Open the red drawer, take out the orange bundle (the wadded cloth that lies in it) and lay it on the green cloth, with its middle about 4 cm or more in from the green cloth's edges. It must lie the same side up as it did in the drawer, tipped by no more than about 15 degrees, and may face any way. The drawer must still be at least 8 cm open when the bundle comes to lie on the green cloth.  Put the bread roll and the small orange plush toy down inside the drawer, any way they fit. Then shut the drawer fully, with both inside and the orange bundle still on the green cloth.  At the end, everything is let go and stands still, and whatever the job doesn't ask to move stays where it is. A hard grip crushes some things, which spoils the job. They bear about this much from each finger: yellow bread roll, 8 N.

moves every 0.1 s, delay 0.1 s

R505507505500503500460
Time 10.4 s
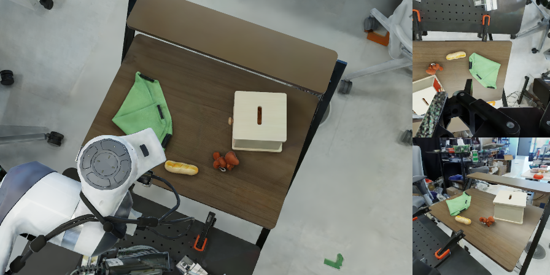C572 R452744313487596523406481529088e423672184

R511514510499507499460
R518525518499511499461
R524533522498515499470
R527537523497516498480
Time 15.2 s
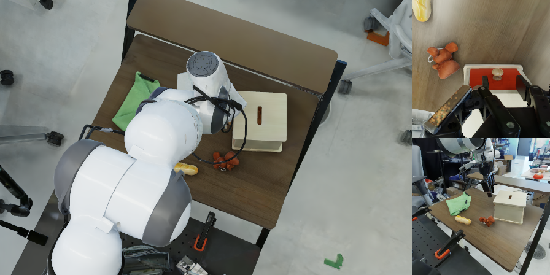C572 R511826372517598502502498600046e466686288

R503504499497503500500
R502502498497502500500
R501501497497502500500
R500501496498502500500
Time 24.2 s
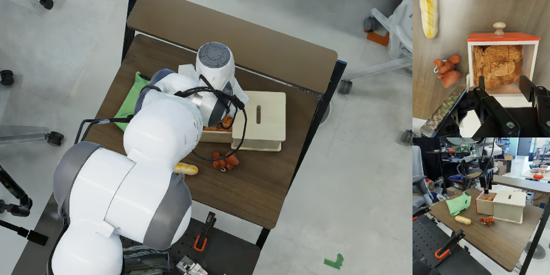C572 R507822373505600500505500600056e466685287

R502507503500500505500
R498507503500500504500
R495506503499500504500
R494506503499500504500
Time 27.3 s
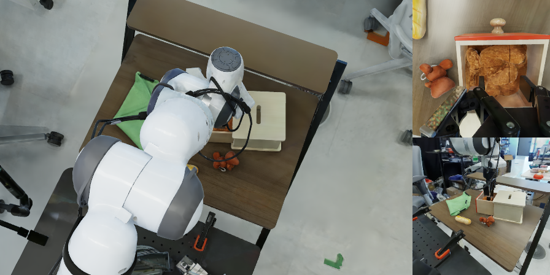C572 R508833375499600499505501600056e470694292

hold
hold
hold
R499499500500500500460
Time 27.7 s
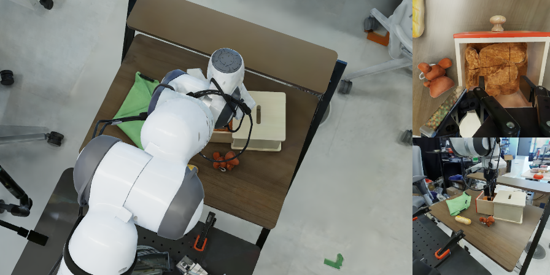C572 R509833375500600499505501600056e470694292

R499499500500500500460
R500499500500500500460
R500499499500500500460
R500499499500500500466
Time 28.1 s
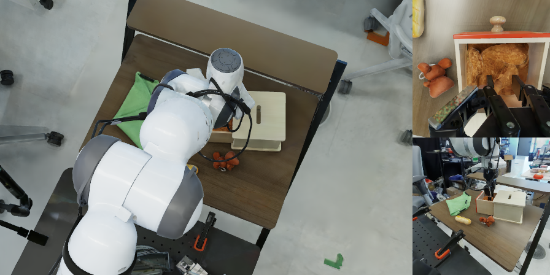C572 R509833375500600499505501600032e470694292

R499499499500500500470
R499499500500500500470
R499499499500500500470
hold
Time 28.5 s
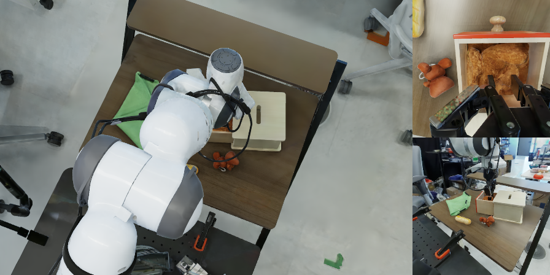C572 R509833375500600499505501600030e470694292

hold
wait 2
R500490501
R501482502
R503473503500500506490
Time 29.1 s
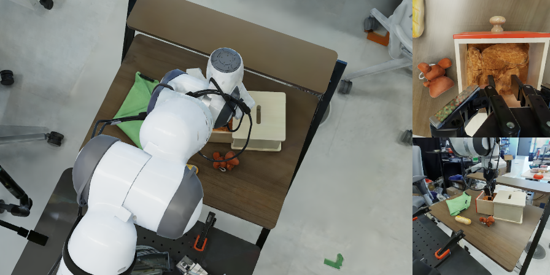C572 R509833375500600500505500600030e470694292

R504467502500500513490
R507464501500500521490
R509463501501499526490
R509464502502499528490
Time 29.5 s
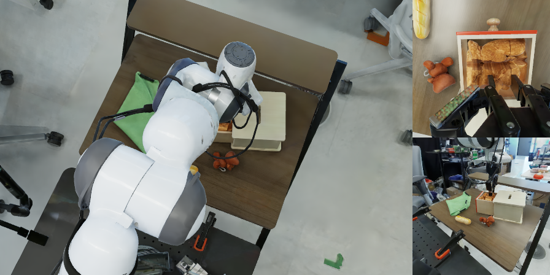C572 R510826376490599500506501600030e472692289

R507465504502499528490
R495469506502499521490
R485473508502499514490
R481477508501498502490
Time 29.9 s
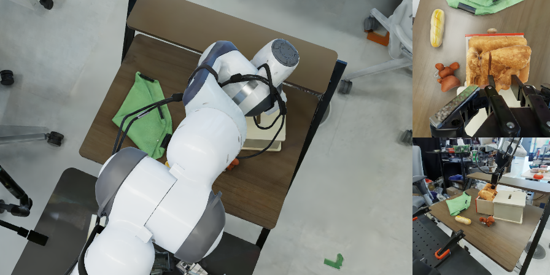C572 R513815375468595501506501600030e479692285

R481477505499498494490
R486476499498499485490
R492476493498500477490
R496477488497501473490
